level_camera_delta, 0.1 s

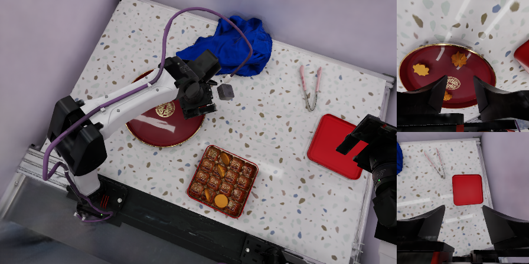R 398 495 75, 48 61 62, 85 -15 -51, 89. L -28 689 239, 21 98 7, 24 2 -97, 61. Camera 757, 0 98 21, 100 0 0

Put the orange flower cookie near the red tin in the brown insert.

R500500500 L511535508500508494501
